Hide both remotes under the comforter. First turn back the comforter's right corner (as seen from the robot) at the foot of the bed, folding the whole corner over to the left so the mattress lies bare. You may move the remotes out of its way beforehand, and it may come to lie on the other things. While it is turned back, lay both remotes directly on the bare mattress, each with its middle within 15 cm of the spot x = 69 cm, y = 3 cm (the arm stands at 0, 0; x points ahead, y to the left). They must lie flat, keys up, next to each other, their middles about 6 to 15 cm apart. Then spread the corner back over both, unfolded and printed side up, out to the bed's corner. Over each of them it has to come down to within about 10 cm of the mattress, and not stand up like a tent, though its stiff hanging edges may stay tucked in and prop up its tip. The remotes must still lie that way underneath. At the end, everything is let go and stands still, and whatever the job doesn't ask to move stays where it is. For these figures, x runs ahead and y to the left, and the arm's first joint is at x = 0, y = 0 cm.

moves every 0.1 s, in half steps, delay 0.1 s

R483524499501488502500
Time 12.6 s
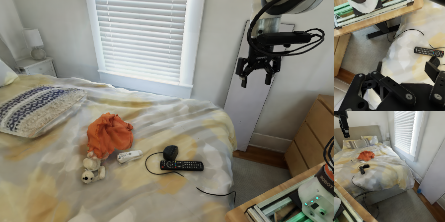C534 R582571394510598481401507486088e644485311

R463548497502474503500
R456558497500468504500
R449570494500464504500
R446576496501460506500
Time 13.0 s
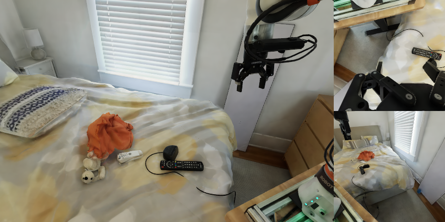C534 R578576394510598483403506476088e643484313

R451568497501462506500
R450570496501460506494
R447572498501460506494
R452566499503462505500
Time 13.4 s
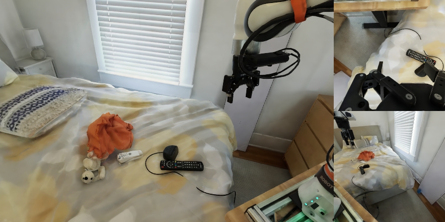C534 R570587393510599486409503458084e641483318

R450570499503460505500
R450572499503458505500
R455566500503462505500
R453568501503460505500
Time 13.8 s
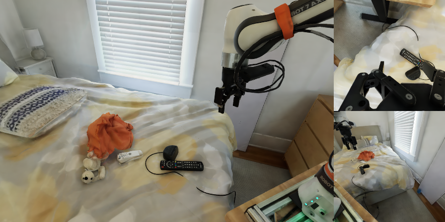C534 R561597392508599488418500442082e636483325

R449572501505458504500
R454566503504460502500
R451570500502460503495
R446572501503458505495
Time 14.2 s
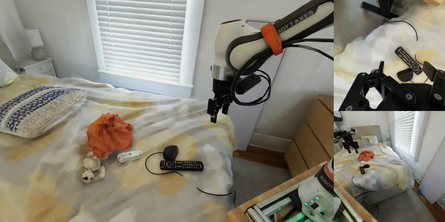C534 R554607392508599492430499428081e631483332

R449566501503462505500
R446568501503460505500
R442570501503458505500
R446562503502460503500
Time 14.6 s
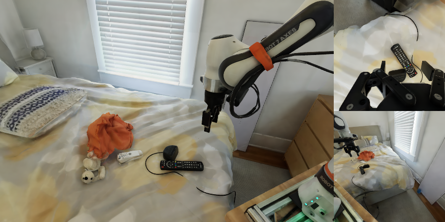C534 R548617391506600495445499416077e625484340

R440566502500460504500
R437570504501458506500
R439564505501462506500
R437570504501460506495
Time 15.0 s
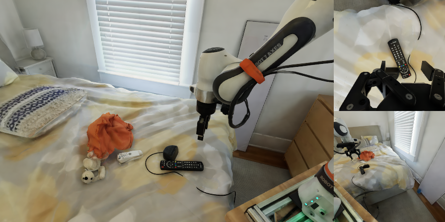C534 R540627390505600497462499407077e618487348

R438568503501460506495
R440564502500462504500
R454546503502472503500
R459540507502476503500
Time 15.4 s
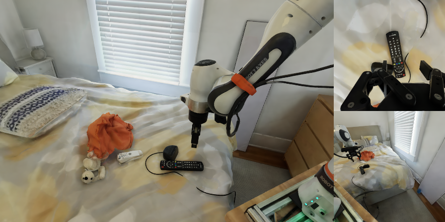C534 R533636390502600498479498402072e611491356

R465532508502478503500
R469530510502480503500
R471528511501482502500
R476524510503484501500
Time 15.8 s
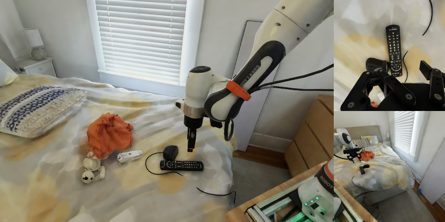C534 R529641389501600498488498401072e607495361

R478522509503486501500
R478520509504486502500
R479518508504486502500
R480518510504486502500
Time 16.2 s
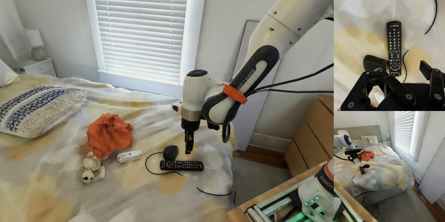C534 R526644389500600498494498400072e605497363

R485514510503490501500
R487508510503492501500
R492504510503494501500
R493502511
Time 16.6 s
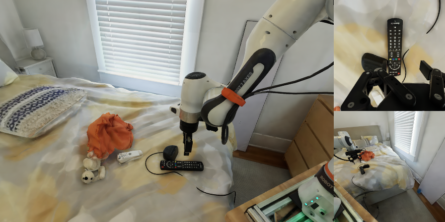C534 R525646389500600498497498400072e603499364

R495500510
R495500510
R495502508
R498502504
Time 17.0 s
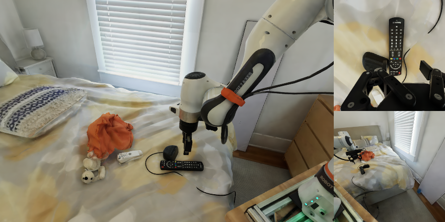C534 R524646390500600499498499400072e603499364

hold
hold
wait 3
R501530502
R501560502
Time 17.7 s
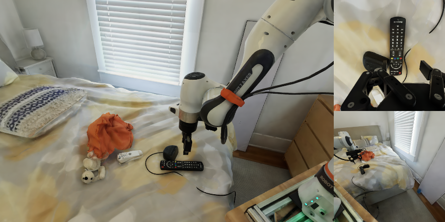C534 R524647390500600500499500400072e602500365

R503584501
R502600499
R499604498
R496594500498506501500
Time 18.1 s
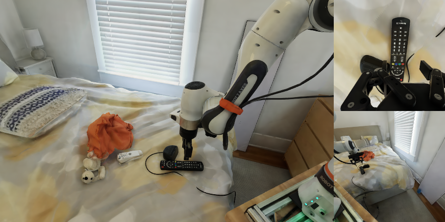C534 R526657391500600500501500400072e597504368

R493572500500506500500
R491558501500506500500
R491546501500506500500
R493538500500506500500
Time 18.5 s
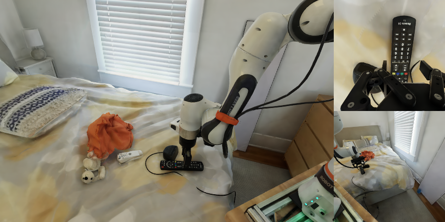C534 R526669391500600499501499400072e591512372

R494526501500506500500
R496524500500506500500
R494520499500506500500
R496520498501506502500
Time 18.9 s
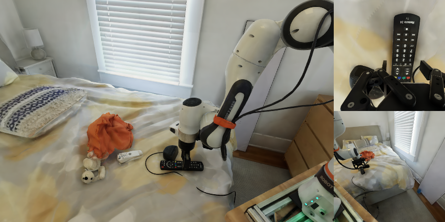C534 R525674391500600499501499400072e589516373

R496522498501506502500
R498522497500506500500
R498522497500506500500
R496516498500506500500
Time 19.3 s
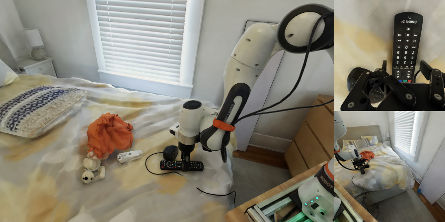C534 R525677391500600499501499400072e587518374

R496510498500506500460
R496504498500506500460
R496502498500506500460
R499500498502506499460
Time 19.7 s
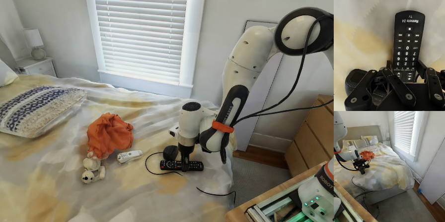C534 R525678391500600499501499400054e586519374

R499500498502506499460
R499500498500506500460
R499500498500504500460
hold
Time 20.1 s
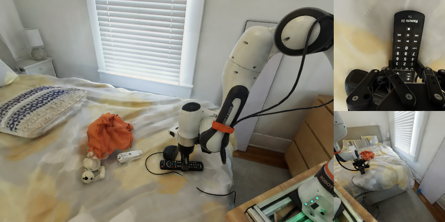C534 R525678391500600499499499400050e586519374

hold
hold
hold
hold
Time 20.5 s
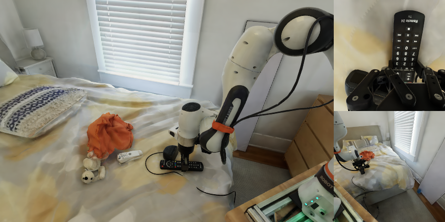C534 R525678391500600499498499400050e587519374

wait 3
R502466496
R504434491
R507392477
R515358464
R526372436500504496490
R534398415500510496490
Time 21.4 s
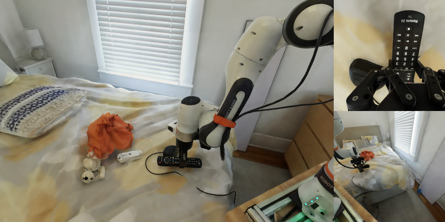C534 R521668389498600500499500400050e590513372

R537430397498514497490
R536456411497512495490
R529472411497514495490
R525478411498514497490
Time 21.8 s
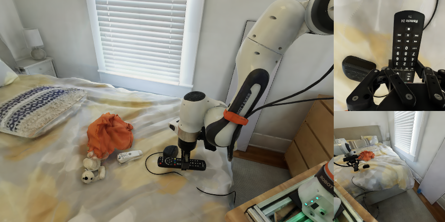C534 R523659377498600500495500400050e594504364

R519480403499516498490
R517480418499514498490
R516480417500514500490
R515480418500516500490
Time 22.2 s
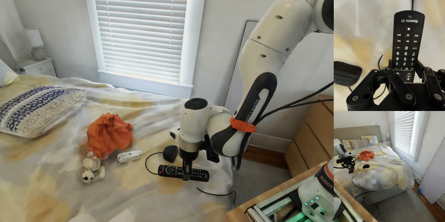C534 R523659364500600500489500401050e593503359

R515480411500516500490
R515480427500514500490
R516482424500514500490
R515484422501516502490
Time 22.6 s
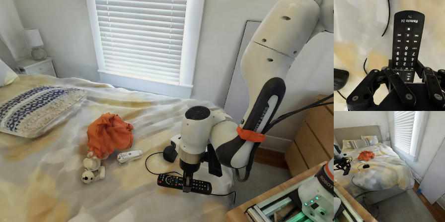C534 R523659352500600499483500401050e591502353

R514486413501518502490
R515486429501514502490
R516508438500512500490
R514526451500510500490
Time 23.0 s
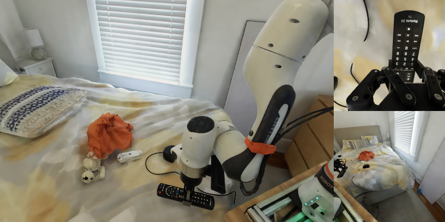C534 R523659339500600500476500403050e589502347

R514540458500510500490
R511542465500508500490
R508544479
R504540491
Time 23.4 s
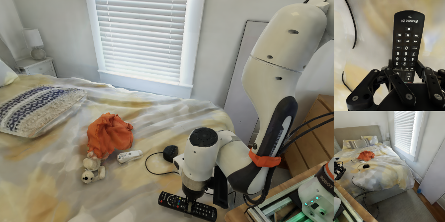C534 R525664333500600500472500404050e585504343

R498536501
R498530504
R498524504
R498520501
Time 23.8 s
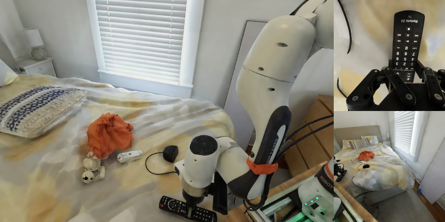C534 R525670332500600500471500404050e581508342

R497518499
R497518499
R497518499
R499514498
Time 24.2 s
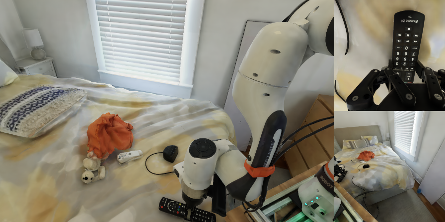C534 R525673332500600500471500404050e579510342

R500508500
R500506500
R500504500
R500504500
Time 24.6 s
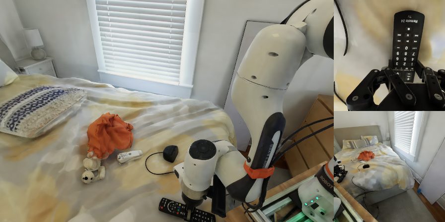C534 R525674332500600500471500404050e578511342

R500504500
R500504500
hold
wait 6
R499500498500500500524
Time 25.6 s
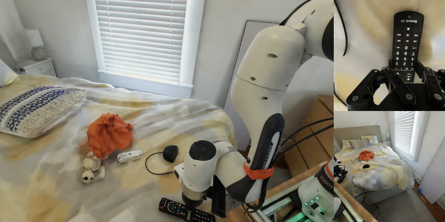C534 R525674332500600500471500404050e578511341

R499500498500500500524
R499500498500500500524
R500498500500500500517
R503498501500500500507
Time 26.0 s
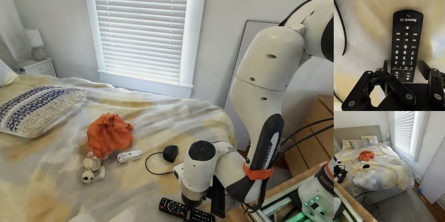C534 R525675332500600500471500404071e578511341

R503496501
R503496501
R503496501
R503496501
R503496501
R503496501
R503496501
R501450502
R500404504
R497374514499518498505
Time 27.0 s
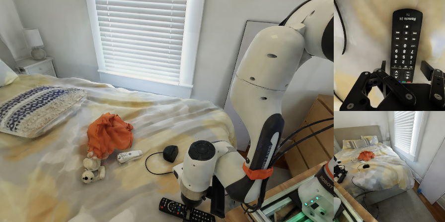C534 R524673332499600500471500404075e579510342

R497360525501534497505
R496360535501546497509
R498368534500550496500
R497376530498554497507
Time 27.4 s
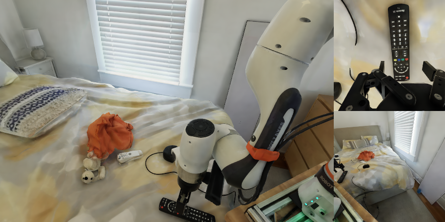C534 R519655336498600501456500410082e590500343

R496380528498554497500
R503416517498540497500
R509450506497524495500
R513480494497512495500
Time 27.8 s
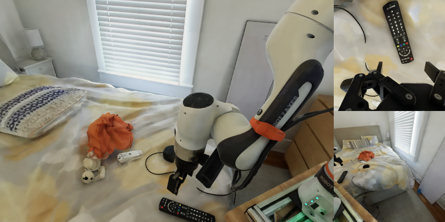C534 R517639341497600502436500423088e601492340

R515496490494506494500
R514500492494504494500
R512500493495502496500
R507498493
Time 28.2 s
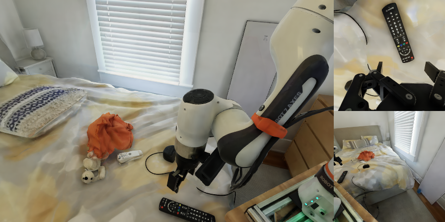C534 R517638341499600501433500425088e602492340

R505498497
R503498498
hold
hold
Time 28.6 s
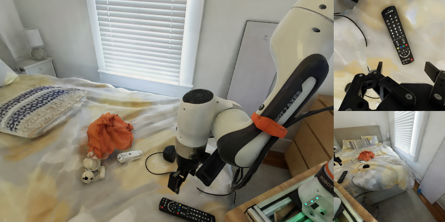C534 R518638340500600500433500426088e602491340

hold
hold
hold
hold
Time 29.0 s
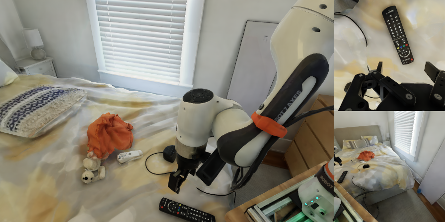C534 R518638340499600500434499425088e603491340

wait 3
R502498518513510499500
R503496536528518499500
R502494553542524500500
R501492558548528501500
R497492559550530501500
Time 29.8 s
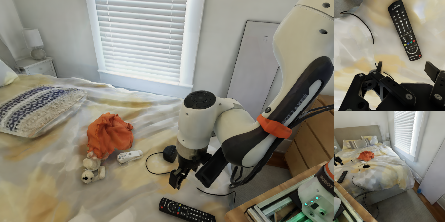C534 R520638345501599512429509430088e603491339

R492492562552532503500
R488492564552530503500
R486494565550530504500
R484500564550530504500
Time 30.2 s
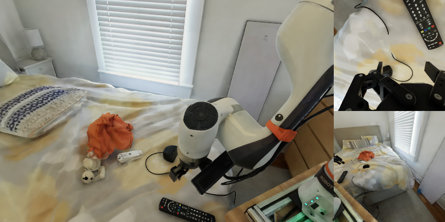C534 R523635354506593535420525446088e602491335

R482504566550530504500
R483510563552528503500
R483512563553528505500
R483514563553526505500
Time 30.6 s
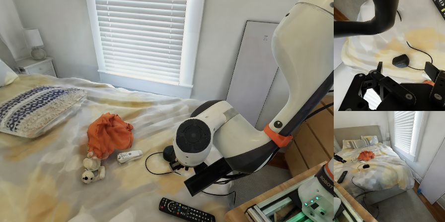C534 R525633363513583555413536467088e599493333

R484514562553526505500
R487514562554526504500
R489516561554526504500
R490518560554524504500
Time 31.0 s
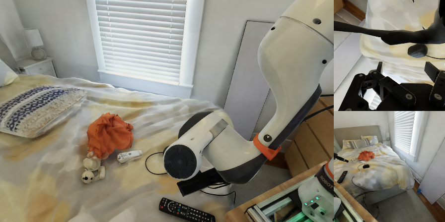C534 R528632371524567570410542490088e591498330

R490518560554522504500
R501522570541514505500
R511524578528504506500
R524524587518498506500
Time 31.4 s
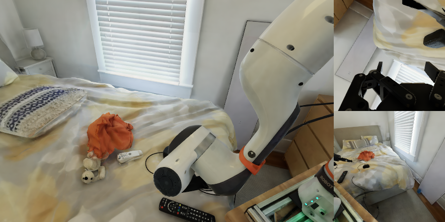C534 R531633379534551579410543511088e584504328

R517516569512496504500
R528520563506494506500
R536526558503492508500
R548528565503490508500
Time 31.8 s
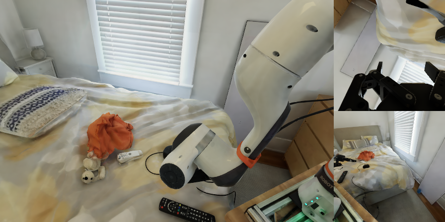C534 R537634390536546582411543515088e582505330

R539524551500490507500
R543522551500490507500
R548520550498490508500
R557522557498490508500
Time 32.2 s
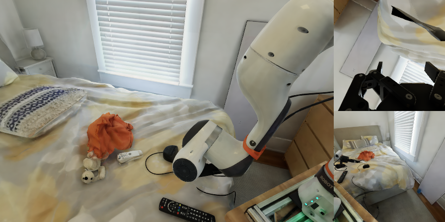C534 R546636398535544583411543515088e584504333

R545520545498492508500
R547520546498492508500
R549520547498490508500
R556524555498490508500
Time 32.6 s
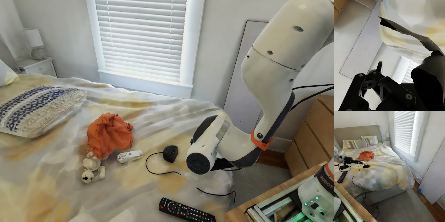C534 R555638405534544583410542514088e586502337

R544522543497492507500
R547522546497492507500
R549522547497492507500
R554524553498490508500
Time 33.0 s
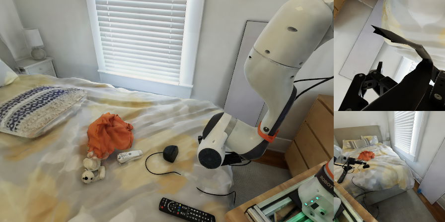C534 R564640413533543584410542513088e587502340

R544522543495492508500
R546522544495492508500
R550522546495492508500
R556524552495492508500
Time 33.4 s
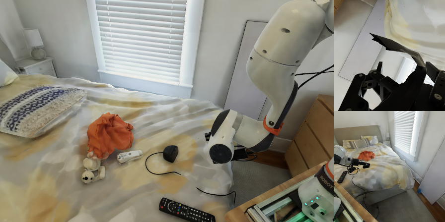C534 R573642421531543585410541512088e588501344

R544522541495494508500
R548524543494494506500
R549526545496492505500
R559530553496492505500
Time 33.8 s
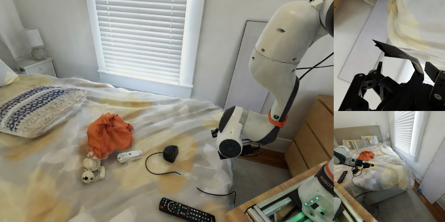C534 R582643428530543585409541512088e589501348

R548530543496494505500
R552532545496494505500
R551534548496494505500
R560538554496492505500
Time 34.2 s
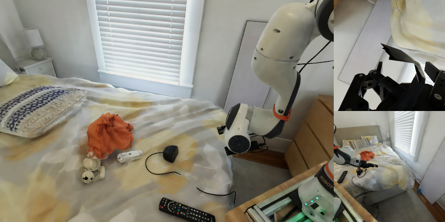C534 R591644435529543586409540511088e591502353

R548536543493494504500
R552536545493494504500e504520552
R554536549495494503500e510520557
R561538556496494505500
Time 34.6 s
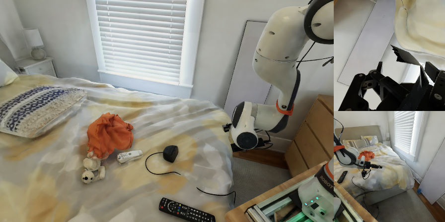C534 R600646442528543586409539510088e592503358

R547534546495494503500
R547536549495494503500
R547536553498492504500e518526562
R557538561498492504500e527528573
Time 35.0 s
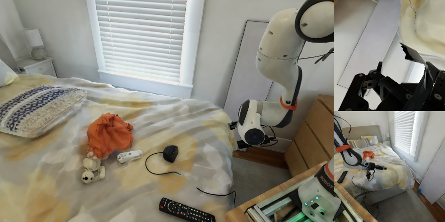C534 R610648449527543586408539509088e595505365

R549536552497494502500
R552536553495494503500
R550538554498494504500
R553540559498492504500e543530572
